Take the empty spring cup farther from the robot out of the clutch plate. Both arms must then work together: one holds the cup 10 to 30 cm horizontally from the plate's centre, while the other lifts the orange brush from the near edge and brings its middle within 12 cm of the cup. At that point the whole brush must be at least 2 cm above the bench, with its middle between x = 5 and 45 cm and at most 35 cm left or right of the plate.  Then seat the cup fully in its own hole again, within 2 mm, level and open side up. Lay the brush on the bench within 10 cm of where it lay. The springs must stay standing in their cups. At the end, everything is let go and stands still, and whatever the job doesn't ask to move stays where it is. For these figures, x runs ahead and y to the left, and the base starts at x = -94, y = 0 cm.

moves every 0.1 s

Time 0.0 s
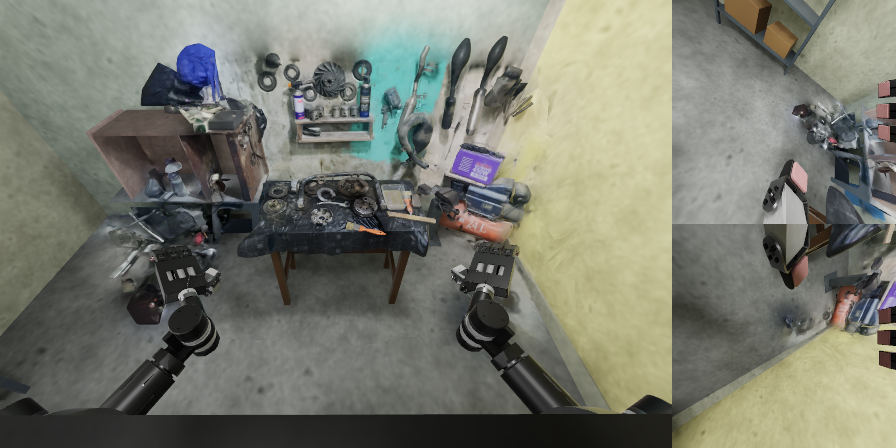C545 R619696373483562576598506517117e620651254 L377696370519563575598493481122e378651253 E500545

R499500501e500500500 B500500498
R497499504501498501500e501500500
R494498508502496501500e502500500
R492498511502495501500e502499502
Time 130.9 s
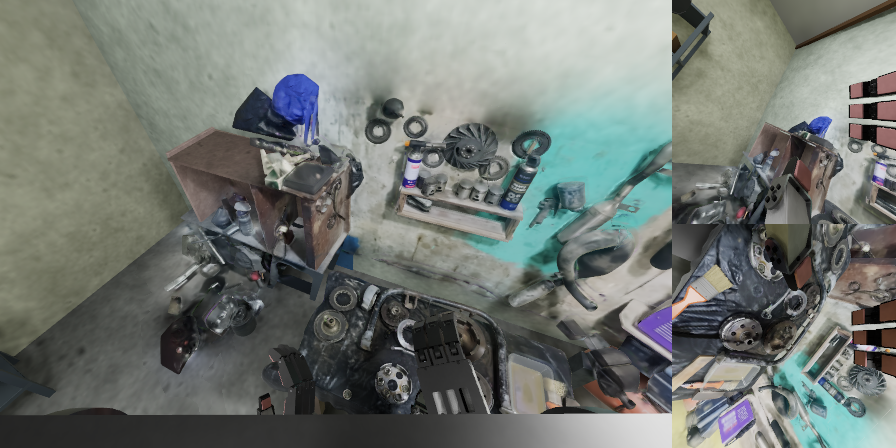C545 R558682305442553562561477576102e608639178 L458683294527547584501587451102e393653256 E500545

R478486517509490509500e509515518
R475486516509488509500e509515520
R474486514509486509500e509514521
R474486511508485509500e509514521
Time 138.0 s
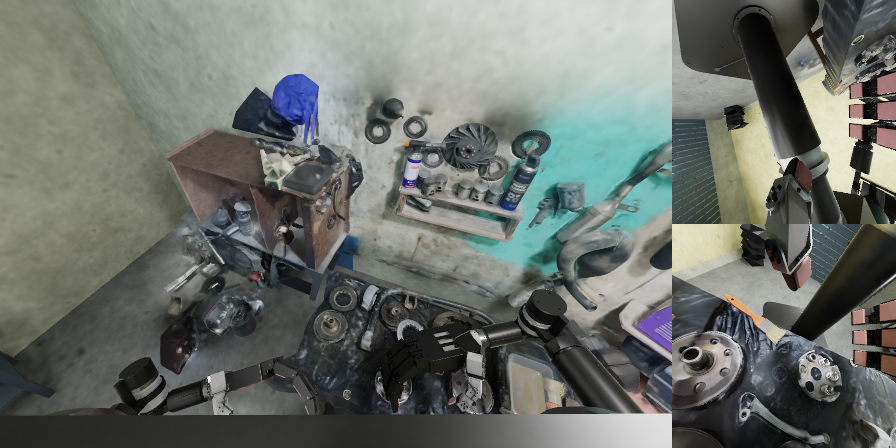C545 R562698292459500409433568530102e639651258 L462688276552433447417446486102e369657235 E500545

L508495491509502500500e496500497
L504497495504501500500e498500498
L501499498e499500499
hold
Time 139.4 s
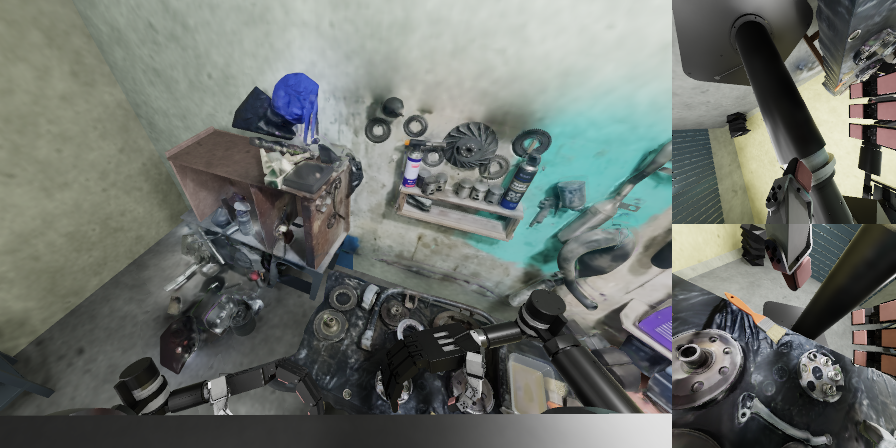C545 R563697292458500409433568531102e640650258 L465686275551436442416447485102e370656235 E500545

R500503500e501504500 L500503500e500504500
R500503500e501504500 L500503500e499505500
R500502500e501506499 L500503500e499505499
R500504500e500504500 L500504500e500504500
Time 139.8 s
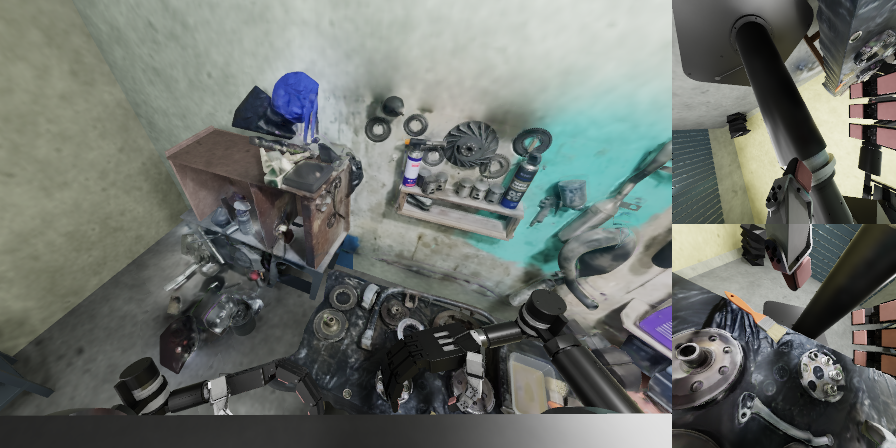C545 R563697292458500409433568531102e640650258 L465686276551436442416447485102e370656236 E500545

R500503500e500504500 L500503500e500504500
R500503500e500505500 L500502500e500505499
R500503500e501506500 L501502500e499506499
R500504500e501504500 L500504500e500504500
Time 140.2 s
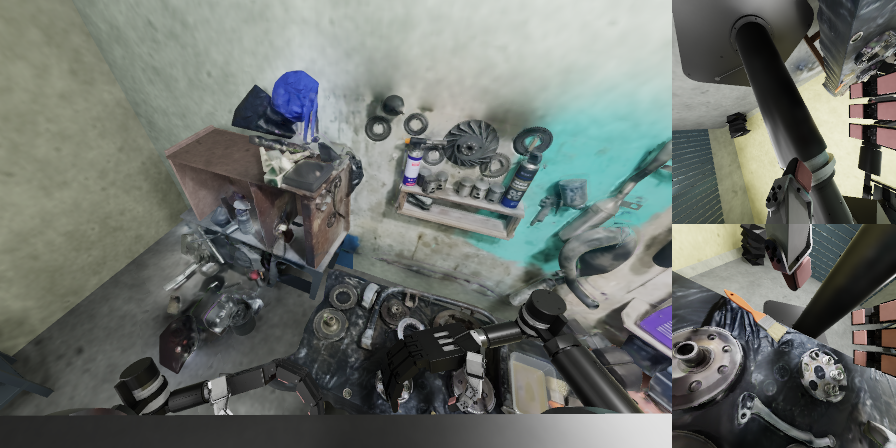C545 R562697292459500409433568530102e640650258 L464685274551436443417447484102e369655234 E500545

Re500503500 L500502500e500503500
Re500503500 Le499502499
Re501502500 Le499502499
Re501502500 Le499502499
Re501502500 Le499502499
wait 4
R495501500499499499508 L503505503502501503507
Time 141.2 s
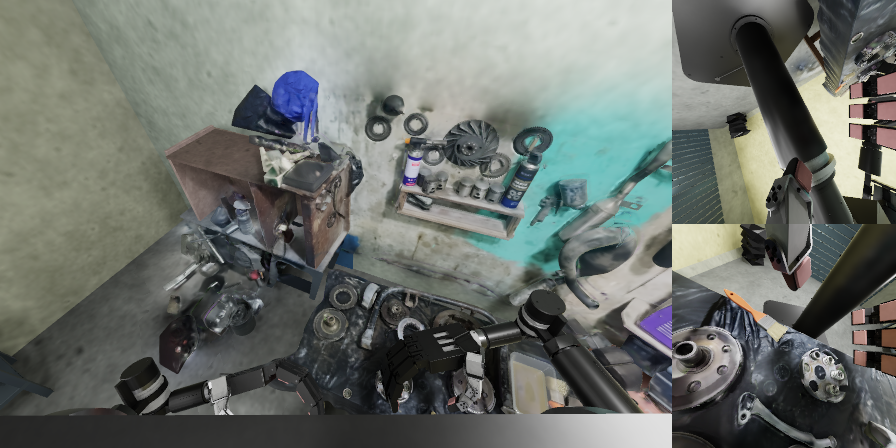C545 R562697291459500409433568530105e639650258 L465686275552437442417446484105e369655235 E500545

R491502500499498498508 L506509506503501506507
R490503500500498497500 L507509506502501507500
R489503500500498497500 L508509506502502507500
R494502500 L505505503502501504500
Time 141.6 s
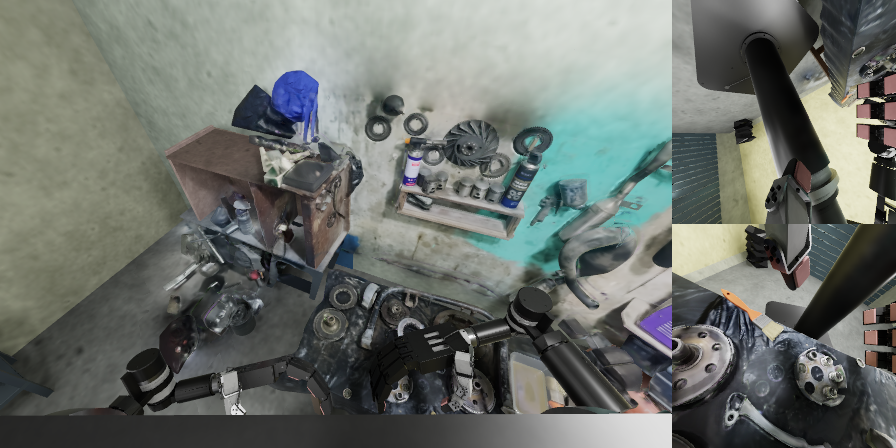C545 R558698291461501408435571528110e637650260 L468690277556444439422439484109e369655237 E500545

R494502500500499499500 L505505503502501504500
R491503500500499498500 L507509505502501507500
R494501500 L504505504502501504500
R494501500500499498500 L504505503502501504500
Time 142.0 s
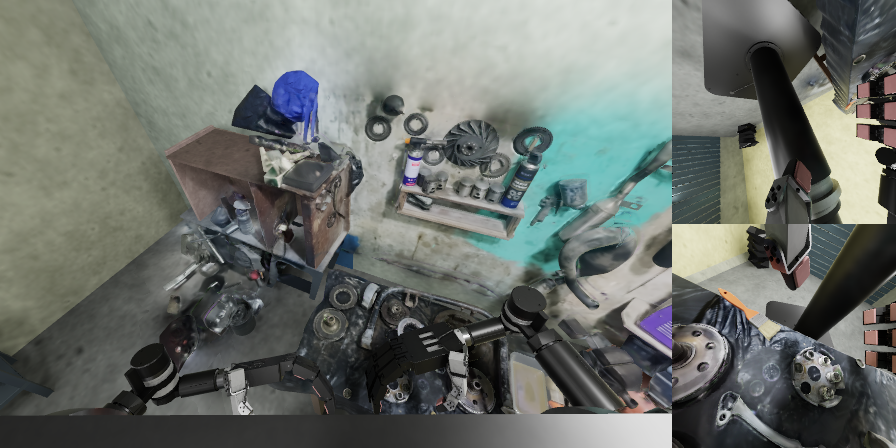C545 R555699292463502407437573527110e635650261 L470692279559450437427434483109e369655239 E500545

R491503501500498497500 L507508505502501506500
R493502501 L505506503502501504500
R494501500500499499500 L505505503501501503500
R494502500500499498500 L506506503501501504500
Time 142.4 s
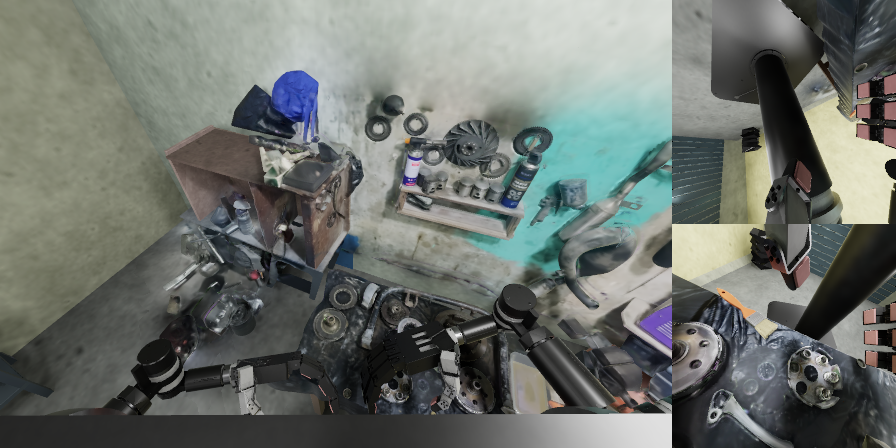C545 R552699292465503407438574526110e632650263 L472695281562456435431429483109e369655241 E500545

R494502500500498499500 L505506503502501505500
R496501500 L503504502502501503500
R496504500 L503504501
R497506499 L503506501
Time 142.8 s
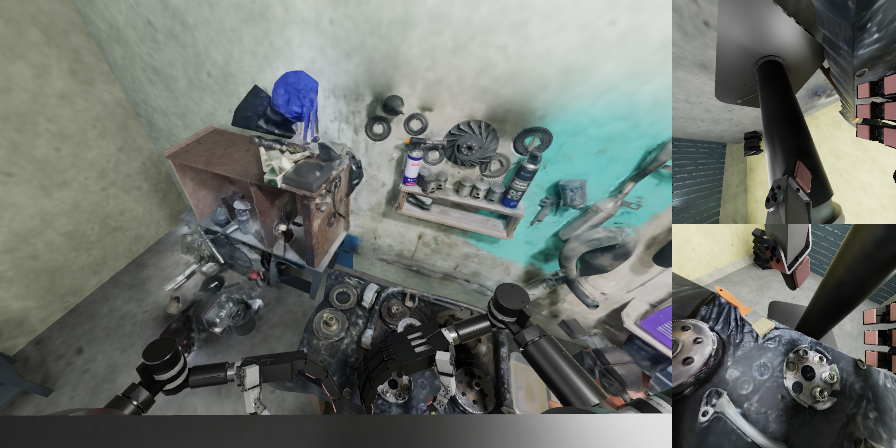C545 R550701292466503406438575525110e630650264 L474697281563460433434427482109e370655242 E500545

R497506498 L503506501
R497506499 L503505501
R498505499 L502505501
R498504499 L502504501
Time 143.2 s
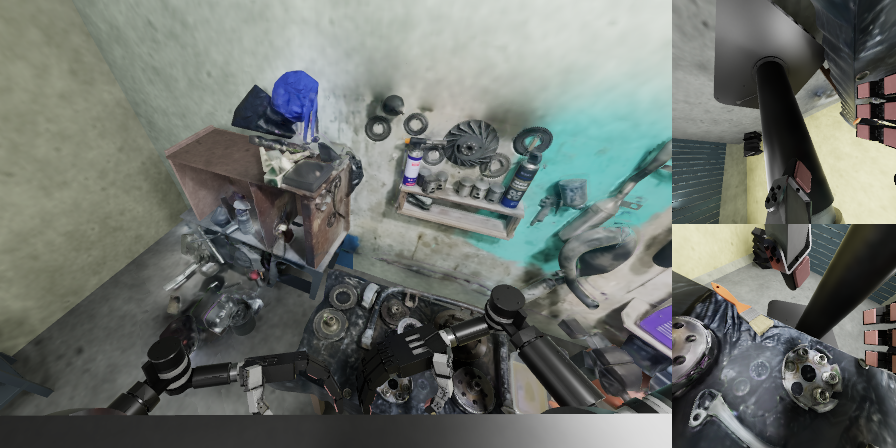C545 R549703291466503406438575525110e629650264 L475699282563460433434427482109e372655243 E500545

R498503499 L502503500
R498503499 L502503500
R498504500 L502503500
R499504500 L502503500
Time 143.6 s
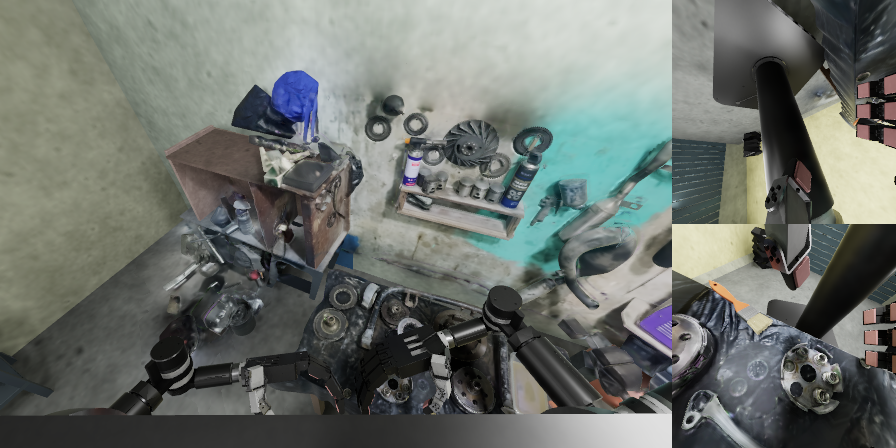C545 R549704291466503406438575525110e628651265 L476700282563460433434427482109e373655244 E500545

R499503499 L501503500
R498502499 L501503501
R499503500 L501503501
R499503500 L501502500
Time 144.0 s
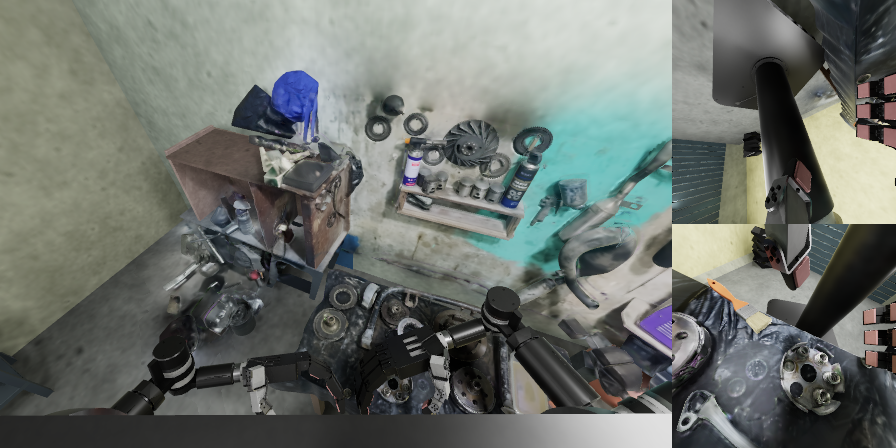C545 R548705291466503406438575525110e628651265 L476701282563460433434427482109e374656245 E500545

R498502499 L501502500
R499502499 L502502500
R499503499 L502502500
R499503499 L501503500
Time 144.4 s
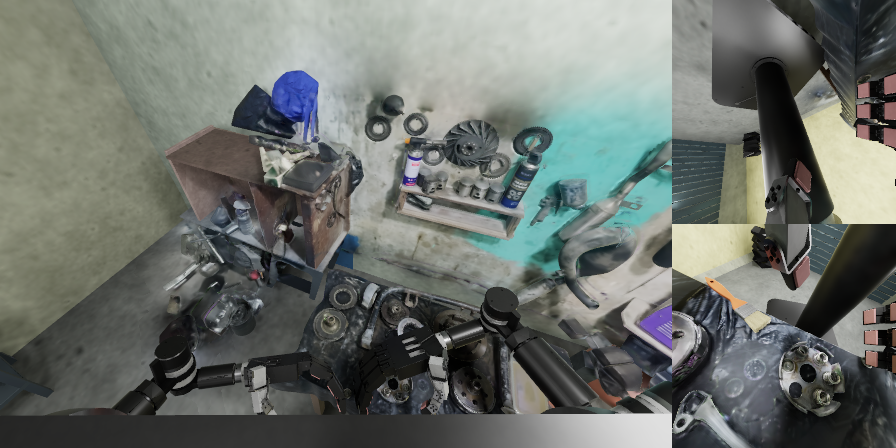C545 R548706291466503406438575525110e627651265 L477702282563460433434427482109e374656245 E500545

R499503500 L501503500
R499503500 L501502500
R499502499 L501502500
R499502499 L501502500
